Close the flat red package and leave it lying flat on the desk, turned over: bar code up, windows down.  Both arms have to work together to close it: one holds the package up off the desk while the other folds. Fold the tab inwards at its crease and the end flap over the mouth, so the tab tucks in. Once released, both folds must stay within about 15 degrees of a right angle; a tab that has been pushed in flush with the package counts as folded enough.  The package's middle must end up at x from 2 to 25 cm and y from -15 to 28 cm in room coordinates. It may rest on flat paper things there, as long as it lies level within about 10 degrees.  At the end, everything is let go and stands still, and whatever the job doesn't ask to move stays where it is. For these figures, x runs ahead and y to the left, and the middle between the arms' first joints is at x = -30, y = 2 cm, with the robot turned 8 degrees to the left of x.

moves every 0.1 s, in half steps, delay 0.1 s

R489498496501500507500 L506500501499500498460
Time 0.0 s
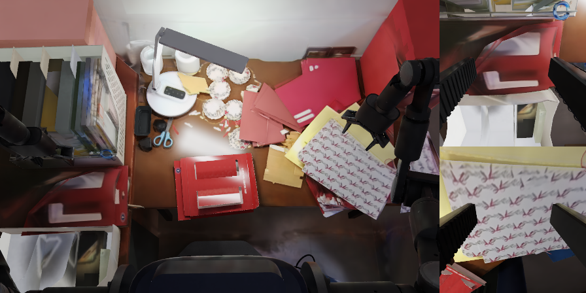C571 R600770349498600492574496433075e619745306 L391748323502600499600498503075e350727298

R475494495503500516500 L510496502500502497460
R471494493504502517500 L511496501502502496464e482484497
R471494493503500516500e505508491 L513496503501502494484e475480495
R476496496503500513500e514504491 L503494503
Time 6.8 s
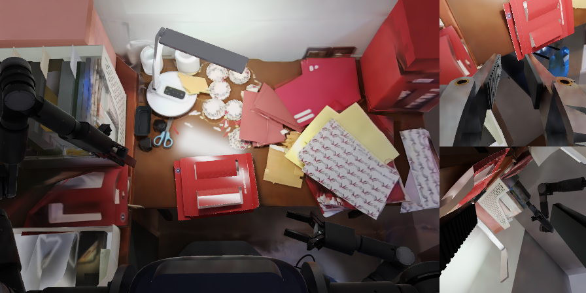C571 R544779291404502528478433429075e567771212 L439744323541591491588458478026e365732305

R488512482473510514500e502478439 L520486499
R489512480481504508500 L516490500500502497500
R490512488479506509500 L516488500e521504506
R488514489475510513500e498476450 L518486500499502496500
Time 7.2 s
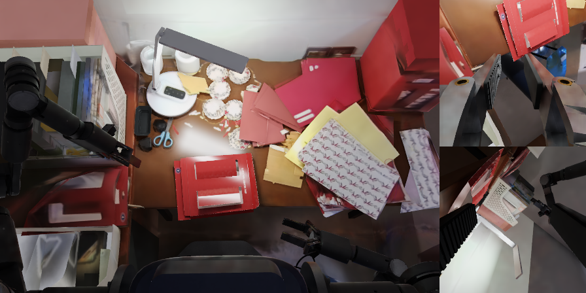C571 R541781287406499534480421442075e566767203 L443743323542590491587457477026e367731306

R492510491482508510500e516480443 L517488499
R490512485481506508500 L514490499502502496500
R490514490478508511500 L517488499
R490512498482508510500e508482462 L516488500500502497500
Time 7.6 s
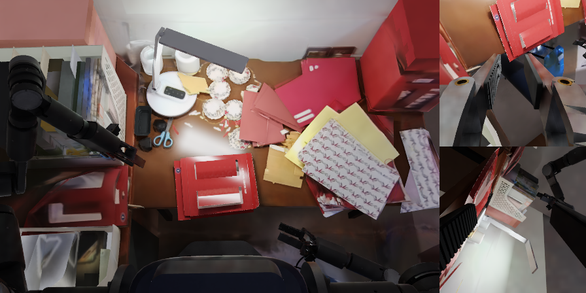C571 R540782286408498539483412455075e566764196 L445742322544589490586455476026e370732308

R490512500484508508500e521482457 L516488500
R489514493481504508500 L514490499499500496500
R493512498484506508500 L513490500
R494508502487506506500e516486469 L510490500
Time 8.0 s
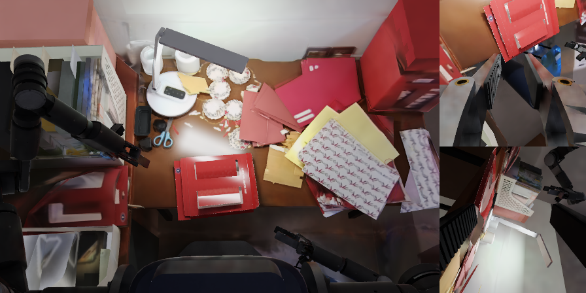C571 R537785286410497544488405470075e567760189 L449741322545589490585454476026e373732309

R495508504487506506500e531484462 L510490500500502497500
R494510492488504505500 L510490500
R495510497488504505500 L508490501
R497508503491504505500e525490477 L508492501
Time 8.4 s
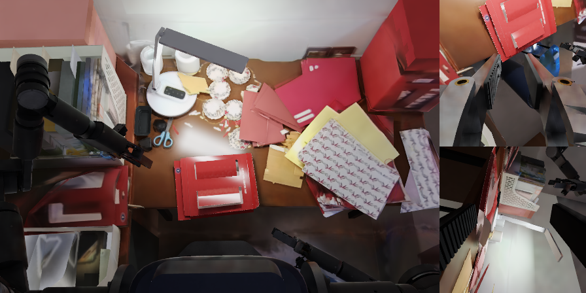C571 R536786286412498548492402480075e570757183 L451740321546588489585453475026e374731309

R497506503493504504500e534490472 L507492502
R495508494491502502500 L506492501500502497500
R497506500494502502500 L506492501e514504501
R498504501494502502500e524494485 L506492501e514504501
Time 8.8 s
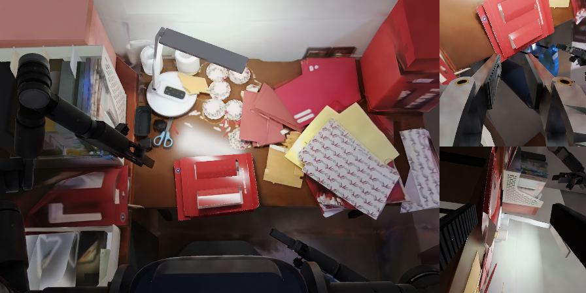C571 R535788286414498550494401487075e573755179 L452739321546588489584453475026e375731310

R498506501494504502500e532492479 L507492499
R496508495494502502500 L504492502
R497506500494502502500 L504492502
R500506503494502502500 L506492501
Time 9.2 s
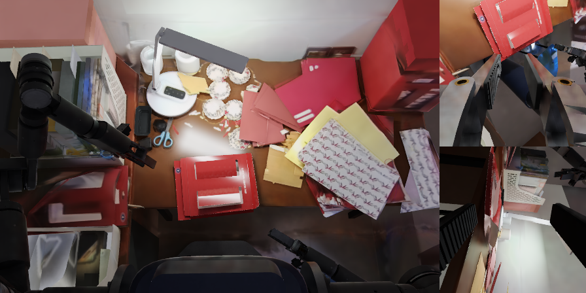C571 R534788286415498552497400492075e577753177 L453739321546588489584452474026e377732310

R500506503494502502500e523494487 L506494501500500497500
R500506503496504501500e526492484 L504492502
R497506497496502501500 L504492502
R497506500494502502500 L506492501
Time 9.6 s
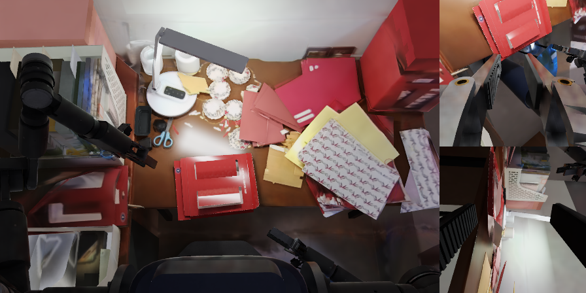C571 R534789286416499554499400496075e579752175 L454738321547588489584452474026e378732311

R498506501494502502500 L506494501500502497500
R498506501494502502500e515494490 L504494502
R500504503e516496492 L501494502
L501494502
